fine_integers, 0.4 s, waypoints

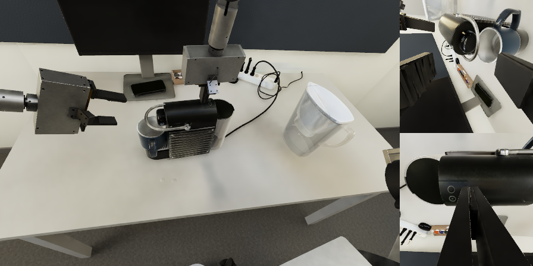R 621 -216 263, 17 -1 -99, 7 100 0, 0. L 627 37 259, 19 -85 -48, -9 48 -87, 72. Base. Head -20 52. Camera 213 -19 639, 57 -29 -77, -33 -94 10
62102,-21573,26344,1078,29684,-36,0,62672,3682,25912,-2641,25948,-15254,7178,0,0,0,-3486,9065

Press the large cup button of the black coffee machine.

62094,-21563,26323,1075,29686,-31,0,62548,4299,26140,-2944,26130,-14995,7162,0,0,-6,-3458,9051
